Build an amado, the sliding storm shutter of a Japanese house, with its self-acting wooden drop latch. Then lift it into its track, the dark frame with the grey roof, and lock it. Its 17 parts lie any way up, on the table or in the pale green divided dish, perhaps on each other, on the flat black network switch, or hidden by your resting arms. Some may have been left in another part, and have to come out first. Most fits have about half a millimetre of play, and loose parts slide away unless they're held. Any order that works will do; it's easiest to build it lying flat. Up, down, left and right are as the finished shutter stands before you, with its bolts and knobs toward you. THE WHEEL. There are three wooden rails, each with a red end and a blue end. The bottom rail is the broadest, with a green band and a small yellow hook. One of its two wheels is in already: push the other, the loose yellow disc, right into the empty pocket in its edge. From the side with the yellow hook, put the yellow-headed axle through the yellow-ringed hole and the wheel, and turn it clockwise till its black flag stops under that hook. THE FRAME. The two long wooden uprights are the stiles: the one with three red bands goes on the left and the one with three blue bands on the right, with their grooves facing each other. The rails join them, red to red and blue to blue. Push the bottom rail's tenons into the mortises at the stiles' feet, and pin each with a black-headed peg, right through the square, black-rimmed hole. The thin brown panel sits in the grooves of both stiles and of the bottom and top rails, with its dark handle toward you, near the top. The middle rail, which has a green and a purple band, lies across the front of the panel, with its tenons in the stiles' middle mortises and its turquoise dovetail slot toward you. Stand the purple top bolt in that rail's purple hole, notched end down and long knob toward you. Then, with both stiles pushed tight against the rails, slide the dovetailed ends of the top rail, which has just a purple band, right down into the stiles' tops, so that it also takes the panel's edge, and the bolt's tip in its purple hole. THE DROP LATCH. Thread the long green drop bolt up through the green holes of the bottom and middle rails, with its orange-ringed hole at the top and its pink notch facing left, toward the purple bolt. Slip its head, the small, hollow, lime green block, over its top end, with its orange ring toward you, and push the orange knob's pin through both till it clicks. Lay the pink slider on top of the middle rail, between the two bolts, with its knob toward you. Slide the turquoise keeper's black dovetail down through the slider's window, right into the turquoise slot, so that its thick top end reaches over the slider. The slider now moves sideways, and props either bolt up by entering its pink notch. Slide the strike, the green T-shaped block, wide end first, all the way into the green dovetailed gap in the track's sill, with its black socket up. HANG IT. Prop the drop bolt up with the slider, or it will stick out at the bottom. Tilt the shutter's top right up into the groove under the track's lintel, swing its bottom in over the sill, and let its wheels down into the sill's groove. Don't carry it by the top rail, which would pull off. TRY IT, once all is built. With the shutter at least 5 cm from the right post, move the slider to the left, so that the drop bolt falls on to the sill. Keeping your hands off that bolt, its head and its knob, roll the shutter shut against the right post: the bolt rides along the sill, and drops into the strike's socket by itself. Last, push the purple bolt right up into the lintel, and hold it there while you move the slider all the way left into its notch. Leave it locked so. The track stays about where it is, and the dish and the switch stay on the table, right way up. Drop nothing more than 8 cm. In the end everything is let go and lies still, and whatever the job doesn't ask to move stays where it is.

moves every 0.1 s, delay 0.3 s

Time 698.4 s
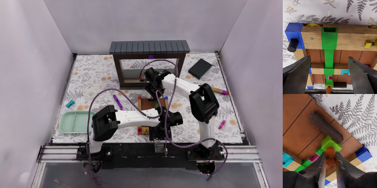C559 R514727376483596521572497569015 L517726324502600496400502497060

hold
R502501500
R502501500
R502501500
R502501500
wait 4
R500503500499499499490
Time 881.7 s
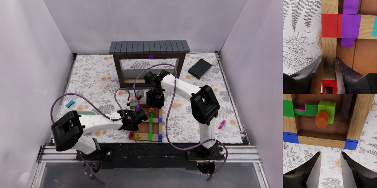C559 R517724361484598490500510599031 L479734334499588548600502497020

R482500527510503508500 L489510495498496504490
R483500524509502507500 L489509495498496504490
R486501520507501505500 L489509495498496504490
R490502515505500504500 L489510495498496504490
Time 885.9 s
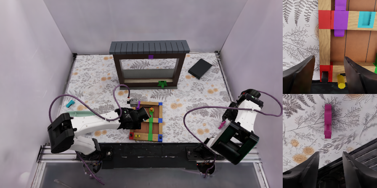C559 R613719333515598517577499436037 L480724333501587550600501497047

R503500506 L497502499
R503499505 L498501499
R502499503 L498501499
hold
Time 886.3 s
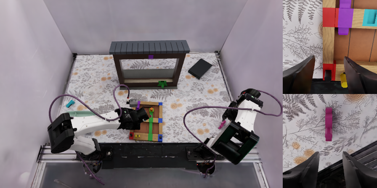C559 R614719334515597518577500436037 L479725332499587549600502497047

hold
hold
hold
hold
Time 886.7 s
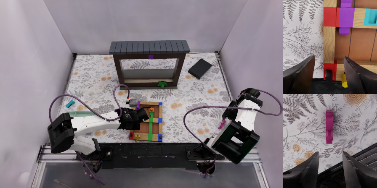C559 R614719335516597518576499435037 L479725332499587549600503497047

hold
L477495509495504505500
L455489518490507511500
L435484526485511514500
L429482525482517515500
L432483523480523512500
L435484523480526509500
L435487524481528505500
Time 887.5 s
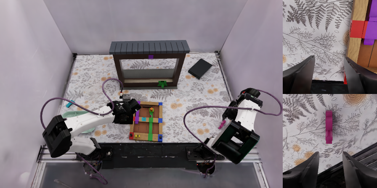C559 R614719335516597518576499435037 L465722339491590542599510499047

L436489525481530502500
L437493528483531498500
L438496530485531496500
L439499532488531493500
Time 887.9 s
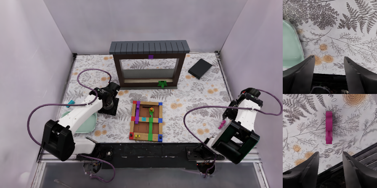C559 R614719335517597518576499435037 L442717347486595527598518487047

L439501533491531490500
L439505535495531488500
L439507536498530487500
L440510537503529487500
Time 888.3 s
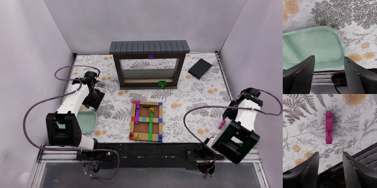C559 R614719335517597518576499435037 L419716355491599514594513469047

L440512538506529487500
L440516539510527488500
L440518540512526488500
L463513530511521490500
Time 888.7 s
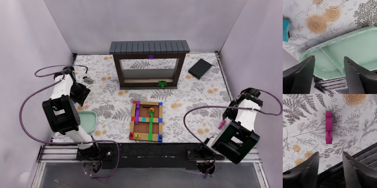C559 R614719335517597518576499435037 L397719364502599511587504452047

L485507522509516492500
L504501513507512494500
L509497513506509495500
L508497512505506496500
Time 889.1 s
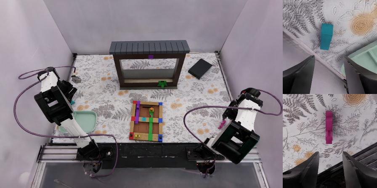C559 R614719335517597518576499435037 L376725372512598515578501438047

L508497511504505496500
L507498509504503496500
L505499507503502497500
L503501502
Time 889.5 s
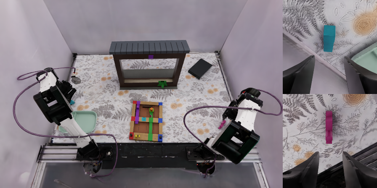C559 R614719335517597518576499435037 L377724374514597518575501433047

L501502500
hold
L499502499
L499502499
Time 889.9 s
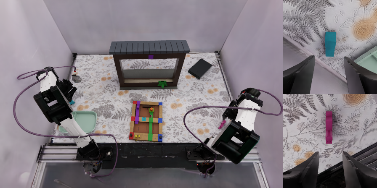C559 R614719335517597518576499435037 L379724375517596520573501432047

L499502499
L499501499
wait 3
R500508501
R501515502
R501520502
R500521501
R499520501
R500517502
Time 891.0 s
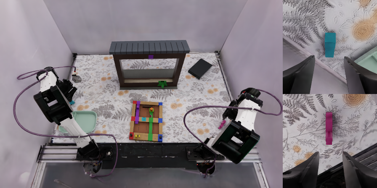C559 R615720336517597519576499435037 L379724375518596520573501432047

R500517502
R500517501
R500517500
R499517500
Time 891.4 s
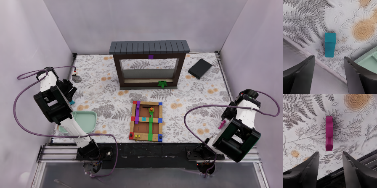C559 R615724336517597518576499435037 L379724375518596520573501432047

R499516500
R499513499
R499510499
R498508499
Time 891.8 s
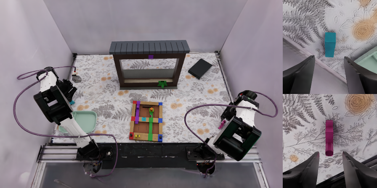C559 R615727336517597518576499436037 L379724375517596520573501432047

R498508498
R497508497
R497507497
R498504499
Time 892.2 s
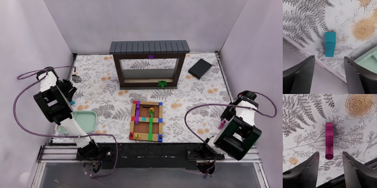C559 R616728337517597519576499436037 L379724375517596520573501432047

hold
hold
hold
hold
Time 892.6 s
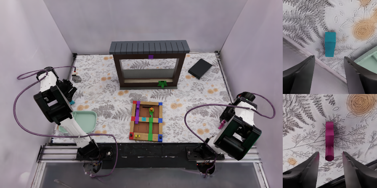C559 R615729336516597518577499436037 L379724375517596520573501432047

hold
L501509501
L502516501499501499500
L502522502
L503521501
L503520501
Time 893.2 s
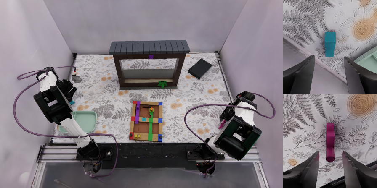C559 R615729337517597519576499436037 L379724375517597520573501432047

L504517501
L504516502
L504517502
L504515502
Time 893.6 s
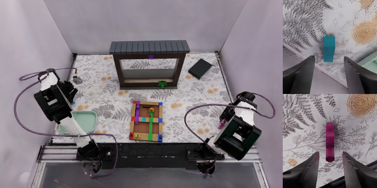C559 R615729336517597519576499435037 L379728375518597518573499432047

L503515502
L504515501
L504515501
L504513500
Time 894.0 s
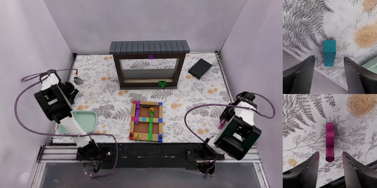C559 R615729336517597519576499435037 L379731376518597518573499432047

L504510500
L504508500
L504508500
L504506500
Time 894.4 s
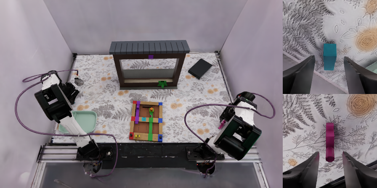C559 R615729336517597519576499435037 L379733376518597518573499432047

L502503501
hold
hold
hold
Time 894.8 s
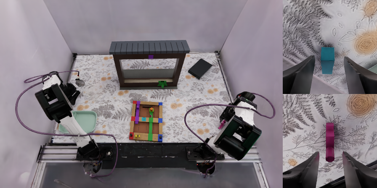C559 R615729336517597519576499435037 L380735376518597518573499431047

hold
hold
hold
R500501500
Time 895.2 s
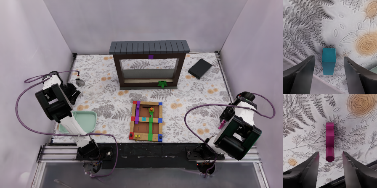C559 R615729336517597518576499435037 L380735376518597519573500431047

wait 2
R500500500501500500463
R500500500501500500463
R500501500500500500474
R500500500500500500489
R500500500500500500489
R500500500500500500489
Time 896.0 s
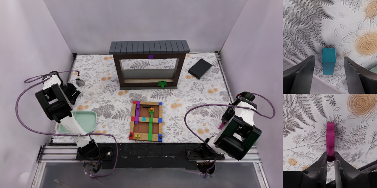C559 R615729336516597518576499435012 L380735376518597519573500431047

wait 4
L500500500500500500460
L500500500500500500460
L500500500500500500465
L500500500500500500482
L500500500500500500482
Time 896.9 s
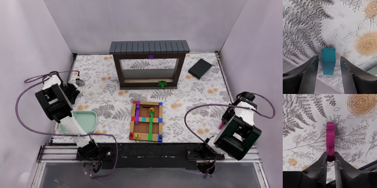C559 R615729336516597518576499435012 L380735376518597519573500431028

L500500500500500500482
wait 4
R500491500
R500483499
R500474499
R501465501
R504469504503500498490
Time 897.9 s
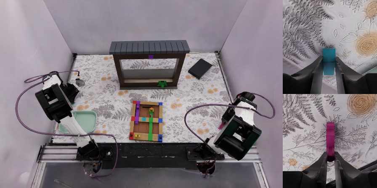C559 R614729336516597518576499435012 L380735376518597519573500431019

R503477503503500498490
R501486501
R501489501
R503489503
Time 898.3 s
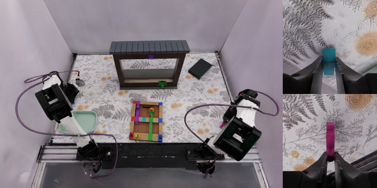C559 R614724336516597517576499435012 L380735376518597519573500431019

R504489504503500498490
R504489505503500498490
R503492505503499498490
R501496503
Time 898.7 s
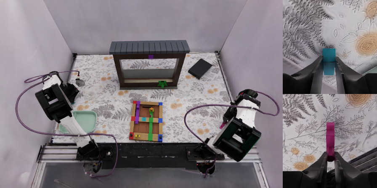C559 R614723335515598516576499435012 L380735376518597519573500431019

hold
hold
hold
L500491500
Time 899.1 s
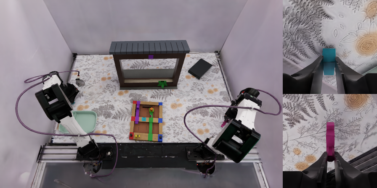C559 R615721336517597519576499435012 L380735376518597519573500431019

L500483500
L500474500
L499466501
L498469502
L498475501
L499481500
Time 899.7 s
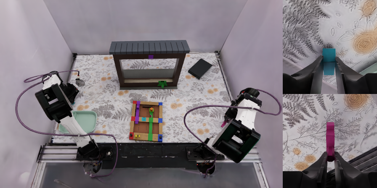C559 R615721336517597519577499436012 L380734375519597517573498431019

L499482501
L498482503503500502490
L497482504503500502490
L497483504503500502490
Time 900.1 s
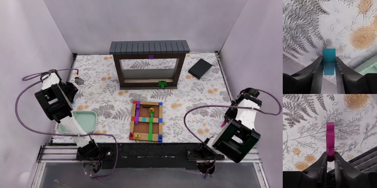C559 R615721336517597519577499436012 L381731375520597516573496431019

L497487503503500502490
L499494501
hold
L500503499
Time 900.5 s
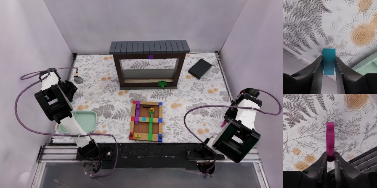C559 R615721336517597519577499436012 L380727376518597518573499431019

L500504499
L500504499
L500504499
L500504499
L500504499
L500504500
L501504500
L500503500
L500503499
L500503499
L500503500
L500503499
L500503499
L500503499
L501502499
L501502499
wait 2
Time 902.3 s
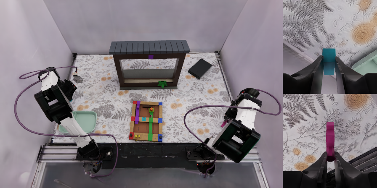C559 R615721336517597519577499436012 L380726376518597519573500431019

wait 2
R475493502499487500490
R450485505499474500490
R427480506499462500490
R418476502499458500490
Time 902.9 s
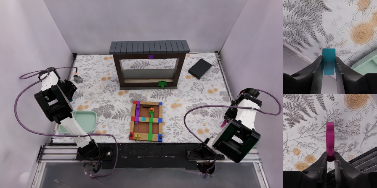C559 R615721337517597519577499436012 L380726376518597518573499431019

R419479498497459501490
R420482497496460501490
R422482501497461501490
R422481504499462500490
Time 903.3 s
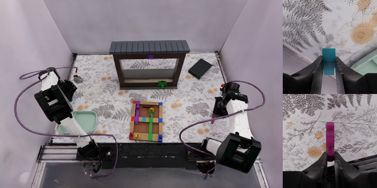C559 R594716341509596526596499472012 L380726376518597518573499431019

R423485506499462500490
R422488507499462499490
R423491509500462499490
R421493511502460500490
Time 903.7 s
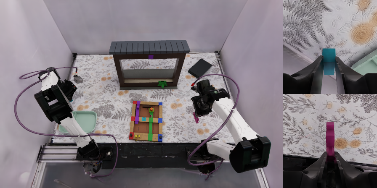C559 R567712342495597524598500521012 L380726376518597518573499431019

R419495514503458502490
R417497514504456503490
R414499515503455504490
R413501514503454504490
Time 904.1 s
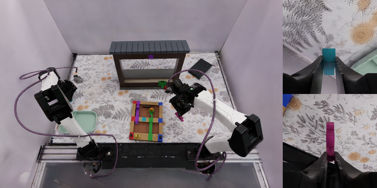C559 R543712343489598517580499559012 L380726376518597518573499431019

R420503512503457504490
R428504510502459504490
R442503507502466504490
R452503507501471504490
